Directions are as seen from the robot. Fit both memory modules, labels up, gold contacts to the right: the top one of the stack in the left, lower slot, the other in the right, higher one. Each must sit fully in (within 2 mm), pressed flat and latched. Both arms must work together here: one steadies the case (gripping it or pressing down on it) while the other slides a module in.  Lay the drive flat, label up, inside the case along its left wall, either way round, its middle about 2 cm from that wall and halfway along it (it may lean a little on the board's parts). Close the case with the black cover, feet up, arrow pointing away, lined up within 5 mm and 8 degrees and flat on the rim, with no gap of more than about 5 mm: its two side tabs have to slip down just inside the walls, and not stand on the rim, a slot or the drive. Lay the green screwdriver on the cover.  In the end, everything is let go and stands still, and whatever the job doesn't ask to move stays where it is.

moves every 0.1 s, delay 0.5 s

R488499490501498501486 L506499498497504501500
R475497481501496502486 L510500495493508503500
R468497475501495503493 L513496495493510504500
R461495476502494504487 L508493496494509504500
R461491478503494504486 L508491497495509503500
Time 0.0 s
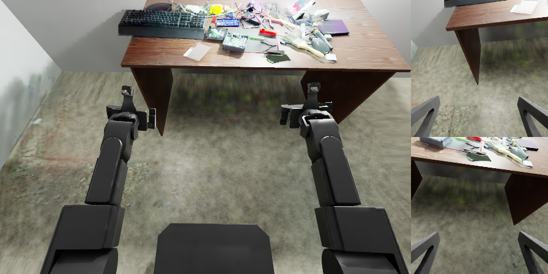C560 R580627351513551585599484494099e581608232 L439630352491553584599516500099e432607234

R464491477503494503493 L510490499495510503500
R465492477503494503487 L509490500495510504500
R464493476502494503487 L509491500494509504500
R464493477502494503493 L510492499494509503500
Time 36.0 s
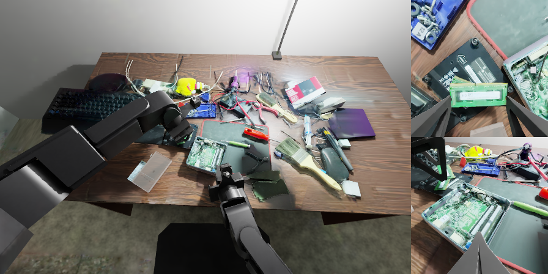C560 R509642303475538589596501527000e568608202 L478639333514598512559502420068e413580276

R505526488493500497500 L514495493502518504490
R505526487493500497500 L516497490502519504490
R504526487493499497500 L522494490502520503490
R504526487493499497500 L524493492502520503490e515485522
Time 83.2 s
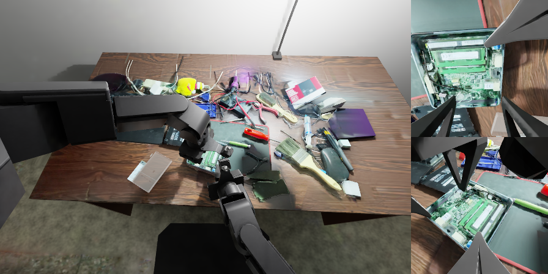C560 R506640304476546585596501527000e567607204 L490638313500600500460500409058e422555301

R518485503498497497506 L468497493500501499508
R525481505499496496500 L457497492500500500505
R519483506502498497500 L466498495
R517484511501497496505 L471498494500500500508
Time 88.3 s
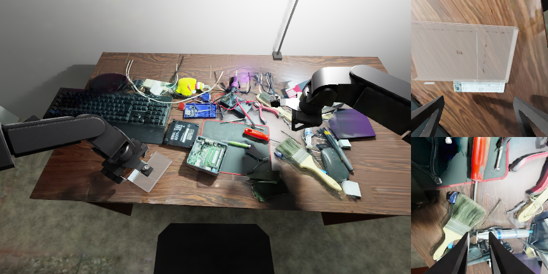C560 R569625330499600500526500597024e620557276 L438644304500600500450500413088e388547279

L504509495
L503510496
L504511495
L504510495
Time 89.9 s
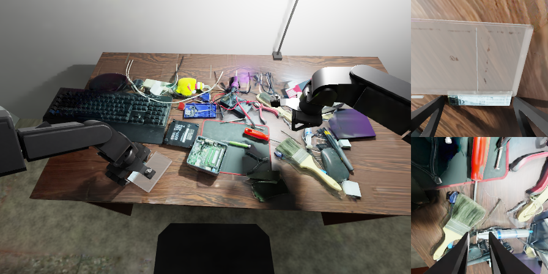C560 R569625330499600500526500597024e620557276 L438651304500600500450500413088e390550280

hold
hold
hold
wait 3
L499501500500500500480
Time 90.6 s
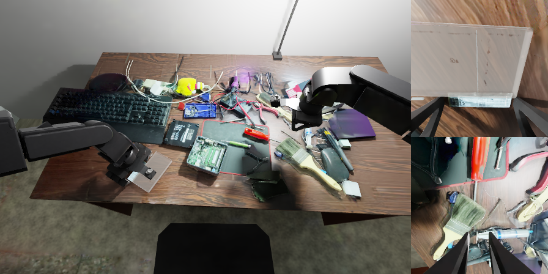C560 R569625330499600500526500597024e620557276 L438651304500600500450500414088e391550280

L499501500500500500480
L499501499500500500490
L499501499500500500493
L499501499500500500493
L498501499500500500493
L499499499
L499498499
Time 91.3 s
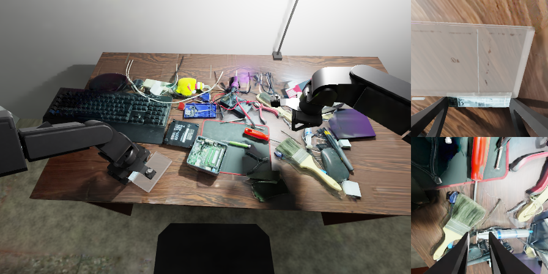C560 R569625330499600500526500597024e620557276 L438651304500600500450500414077e391550280

L498490499
L497482500
L501463502
L500447507
L514455517504499499490
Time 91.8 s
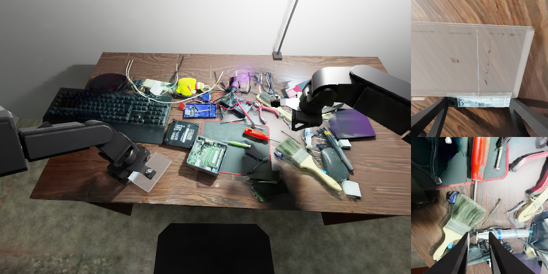C560 R569625330499600500526500597024e620557276 L438651304500600500449500414077e391550280

L528473519504498498490
L533486513
L539489516502500497490
L538490519502498498490
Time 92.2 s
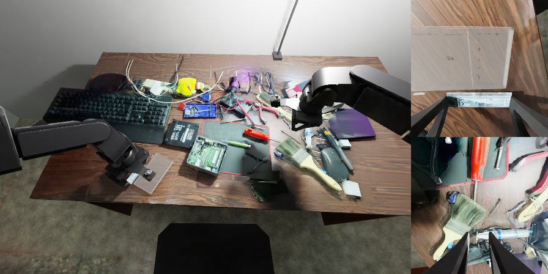C560 R569625330499600500526500597024e620557276 L439645301499600497449496414077e390548280

L539492521502498499490
L526493518e515508511
L525493518502499499490e515507510
L529495517502496498490
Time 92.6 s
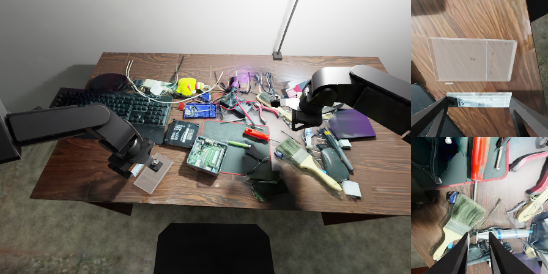C560 R569625330499600500526500597024e620557276 L447637304498600498452497412076e391546282

L539499513
L528498508
L525497511500498499490
L527496514500496500490
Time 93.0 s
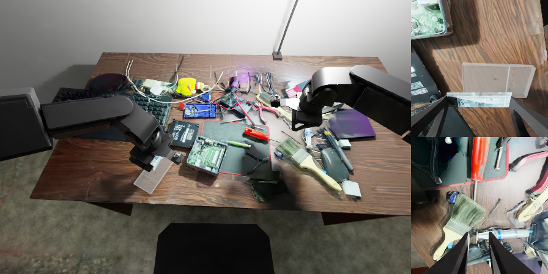C560 R569625330499600500526500597024e620557276 L460635309499600499453499412076e400550289

L537496517
L529495512
L521495514502498499490
L517497515501497500490
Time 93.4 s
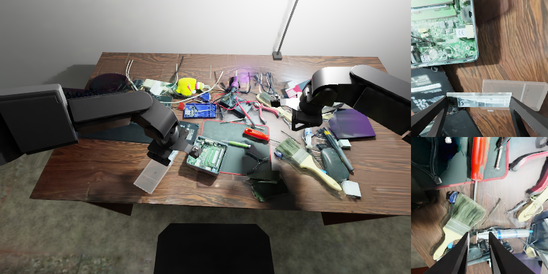C560 R569625330499600500526500597024e620557276 L472635312500600499455499411076e408553294

L520497514501498499490
L520496512
L510495511
L503498510
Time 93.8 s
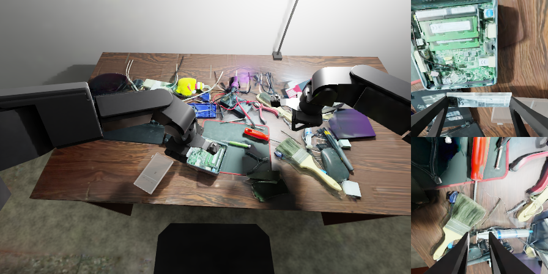C560 R569625330499600500526500597024e620557276 L483636315501600499457499410076e417556298

L501501508
L501502507
L502502504
L501503503
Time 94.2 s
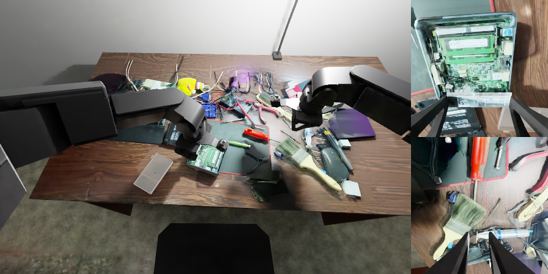C560 R569625330499600500526500597024e620557276 L490638317501600498458499409076e422557300

L501505501
L501506500
L501504499
hold
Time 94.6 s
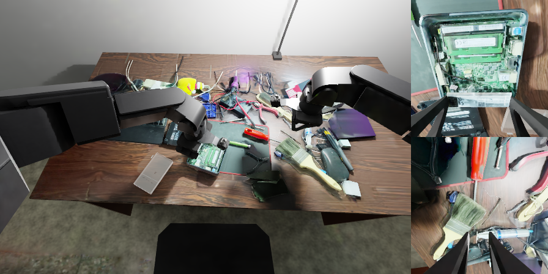C560 R569625330499600500526500597024e620557276 L490639319501600500459500409076e424558300

hold
hold
hold
hold
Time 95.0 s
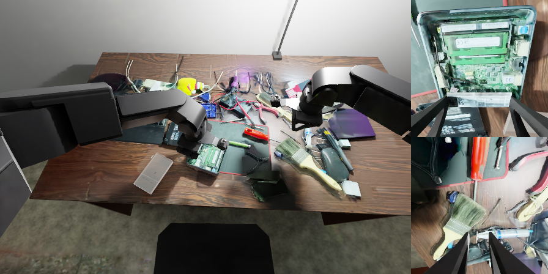C560 R569625330499600500526500597024e620557276 L490641319501600500459500409076e424558300

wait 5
L500500501
L501502501500499500490
L501503501
L500504500499499501490
L499506499
L499507498
L498507497
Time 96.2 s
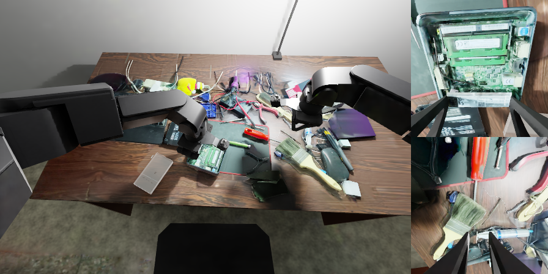C560 R569625330499600500526500597024e620557276 L490641319501600500459500409076e425559300

L498508497
L499506498
L499504498
L499503497
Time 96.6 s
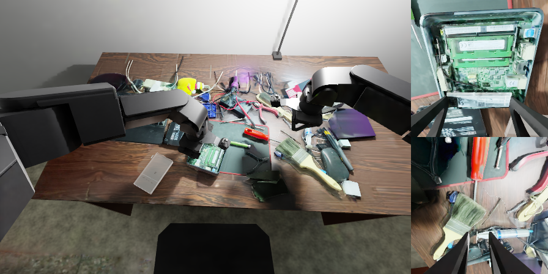C560 R569625330499600500526500597024e620557276 L491642320501600500460500408076e426559301

L498502497
L498503497
L498502498
L499502499
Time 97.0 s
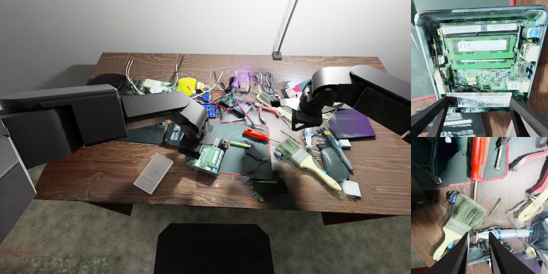C560 R569625330499600500526500597024e620557276 L491643320501600500460500408076e426560300

L499502499
L498502499
L499501499
L499501499
L499501499
L499501499
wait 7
L499500499
L498499499
L498498499
L500498498
L500500499
L500502499
hold
L500501498
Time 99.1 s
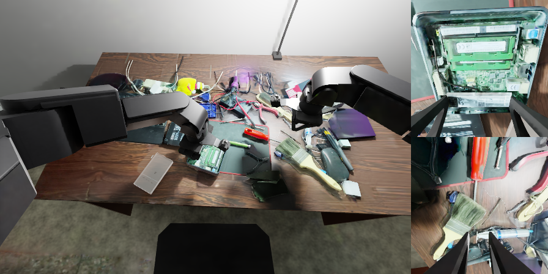C560 R569625330499600500526500597024e620557276 L491643320501600500460500408076e426560300

L499501499
L499501499
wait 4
L499500498
L499499499
L499498498499501500490
L498498498
L498500499
L499501499
L498501500
hold
L499501499
L498501499
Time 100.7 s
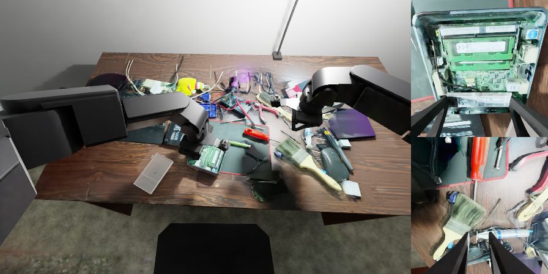C560 R569625330499600500526500597024e620557276 L491643320501600499460500408076e426560300

hold
L498501499
hold
L498501499
L498500499
L498499499500501501490
L498498499
L498498499501501502490
L498500500
L500502499
hold
L498502499
L498502500
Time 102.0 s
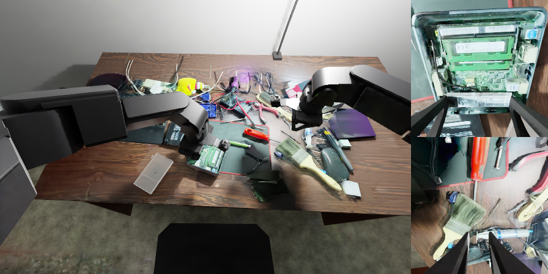C560 R569625330499600500526500597024e620557276 L491643320500600499460500408076e426560300

L498502500
L498502500
L497502500
L497502500
L497502500
L499500500
L500499501500500500490
L500499501500500499514
L499499501500500500509
L500498502500500500506
L501497504
L500497504
L499497504
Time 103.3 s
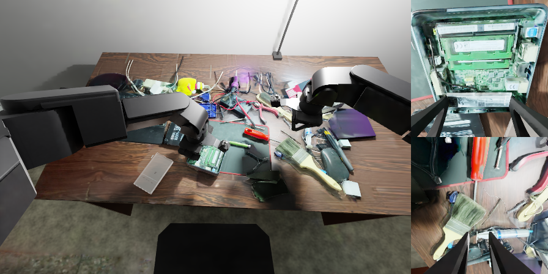C560 R569625330499600500526500597024e620557276 L490644319500600500460500408077e426560300

L499493504
L500489504
L502484504
L502479506
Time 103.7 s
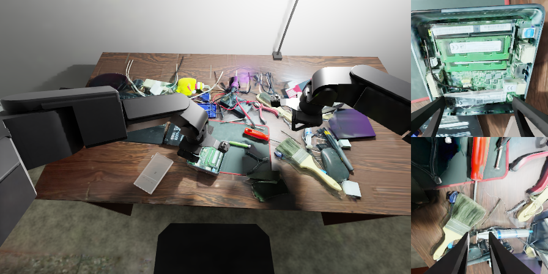C560 R569625330499600500526500597024e620557276 L490644319499600499459499409085e426560300

L501472510502502499500
L499467515503503499500
L499470530505509498485
L499477538504516498485
L499484544504515499482
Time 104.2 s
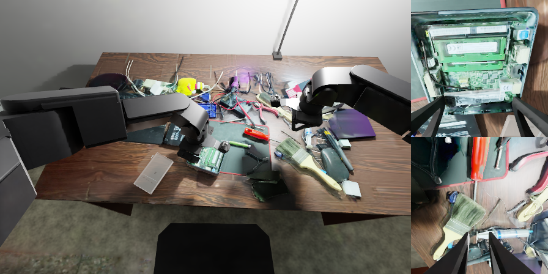C560 R569625330499600500526500597024e620557276 L490643317498600497460497408085e426560300

L505486544504515499490
L508487539503516499484
L507487539503516499489
L505486539503516499483
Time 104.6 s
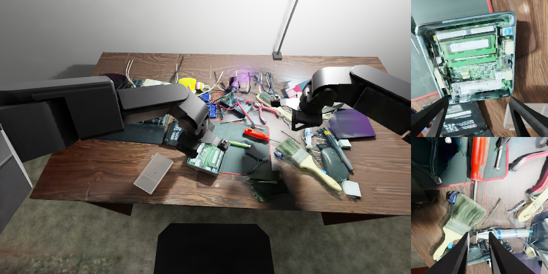C560 R569625330499600500526500597024e620557276 L489637319499600496449497414073e426555303

L505485535503514499489
L505486527503510500495
L504492522503508501496
L505496519503507500495
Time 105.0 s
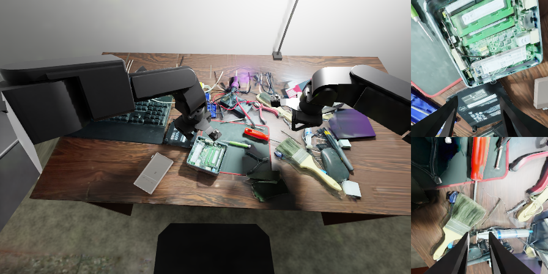C560 R569625330499600500526500597024e620557276 L488637332499600498429498429050e433549307

L506495517503506500500
L506493515503503499500
L507493513503501499500
L506495511503501499500
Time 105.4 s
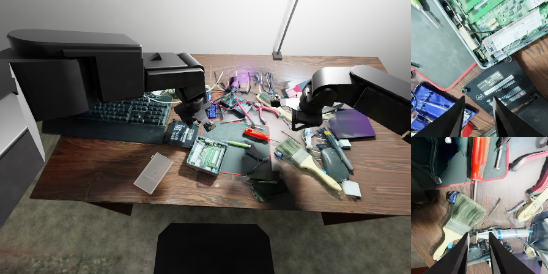C560 R569625330499600500526500597024e620557276 L487637341499600497418498443034e442541312

L507494509503501499500
L508494507
L509497506
L508498505
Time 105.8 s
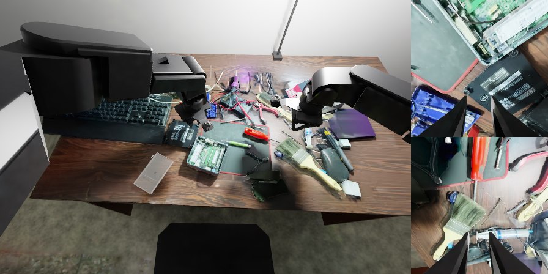C560 R569625330499600500526500597024e620557276 L487640343499600497415498447030e446540313

L508497503
L508495504
L508493505
L508493505
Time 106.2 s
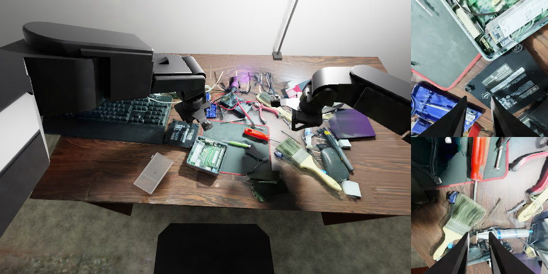C560 R569625330499600500526500597024e620557276 L487640345499600499415498447030e446541313

L509493504
L508493505
L508493504
L505494504
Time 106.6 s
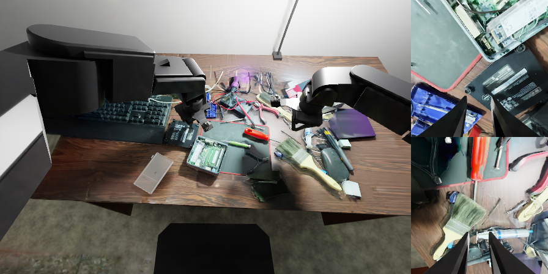C560 R569625330499600500526500597024e620557276 L487641345499600499415498447030e447541312

L503495503
L502495504
L502496503
L501497502
hold
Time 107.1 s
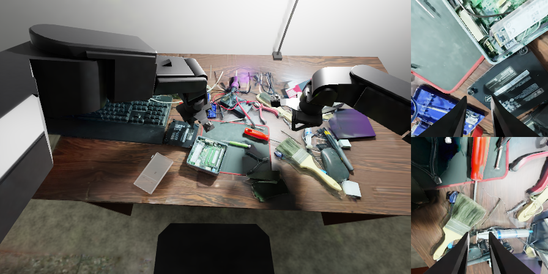C560 R569625330499600500526500597024e620557276 L488641345499600499415499448030e448541313

hold
hold
L502504502
L503509503
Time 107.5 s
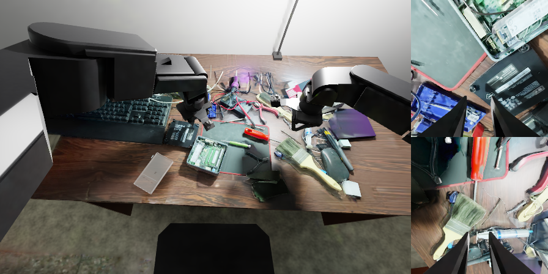C560 R569625330499600500526500597024e620557276 L488640346499600500415499448030e448541313

L501509503
L497511501
L494513500
L495513498
L496515495
L496516495
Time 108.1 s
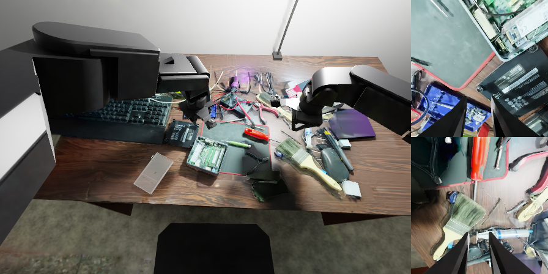C560 R569625330499600500526500597024e620557276 L491640347501600501414501448030e449541313

L496516495
L495515495
L495512495
L495510495
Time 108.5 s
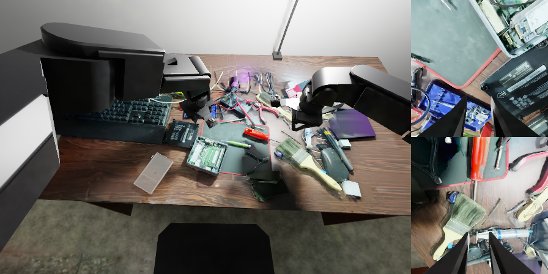C560 R569625330499600500526500597024e620557276 L491641349501600502415502448030e452541313

L495509495
L496509494
L496509494
L496509494
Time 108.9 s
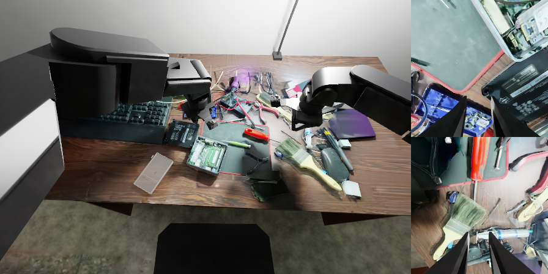C560 R569625330499600500526500597024e620557276 L491644349501600501415502448030e453543312

L497506496
L499502498
hold
hold
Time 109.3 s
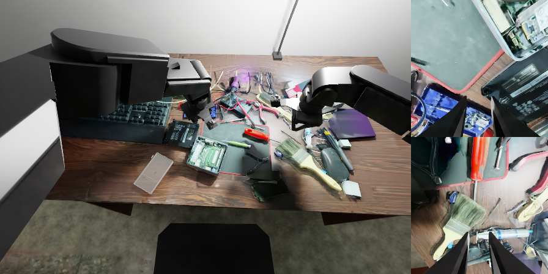C560 R569625330499600500526500597024e620557276 L491645349501600501415501448030e454543312

L499501499
L499502499
L498503498
L498504498
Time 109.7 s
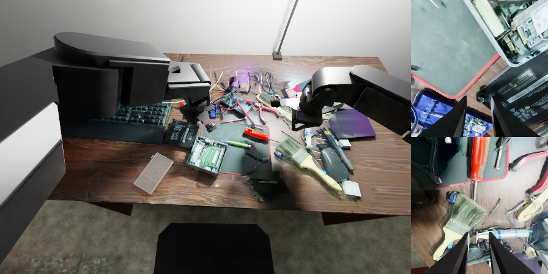C560 R569625330499600500526500597024e620557276 L490646348500600500415500448030e454544312

L497503499
L497502500
L497501500
L498500500
L498500500
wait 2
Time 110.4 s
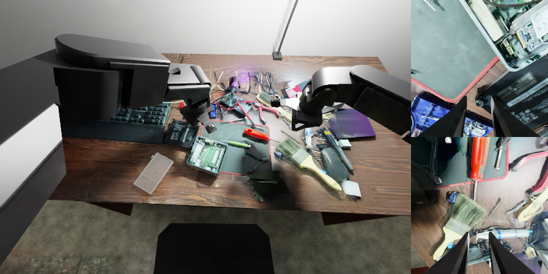C560 R569625330499600500526500597024e620557276 L490647347500600500415500448030e454545312

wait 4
L499500500500500500470
L500500500500500500470
L500500500500500500485
L500500500500500500491
L500500500500500500491
L500500500500500500491
L500499500
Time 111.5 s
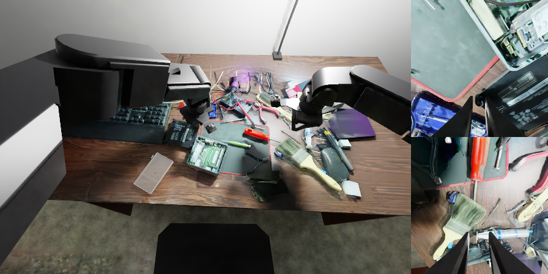C560 R569625330499600500526500597024e620557276 L490647347500600500415500448013e454545312

L500497500
L500481501
L500464501
L503452503
L507448506502501498491
L517467491501503499491
L524484479502505501491
L526493475500505500491
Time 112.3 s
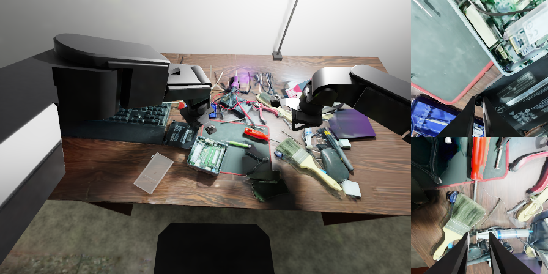C560 R569625330499600500526500597024e620557276 L490645345498600499414498448010e453544312

L529498471499505500491
L531498471499505501491
L537496470499506499491
L527496481500505499491
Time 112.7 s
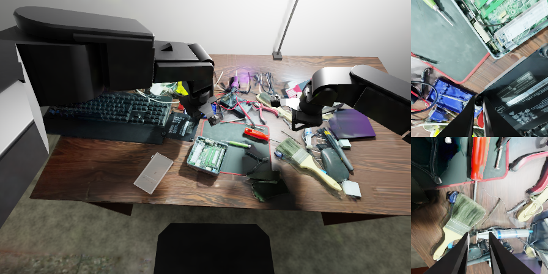C560 R569625330499600500526500597024e620557276 L492631344496600502414498449010e447536314

L521498484499504499491e513497502
L517499486e515495502
L516499488502504502491
L517495491502504501491
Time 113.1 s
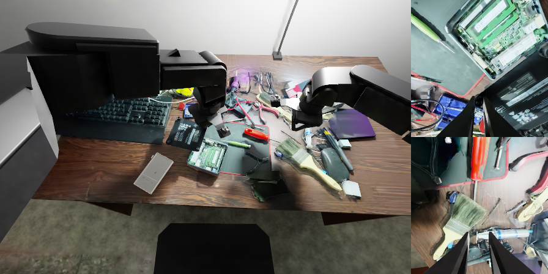C560 R569625330499600500526500597024e620557276 L499631334492600503412494453010e448540313

L514497492501503500491
L511500494e512492502
L508504496e511492502
L502504500501503501491
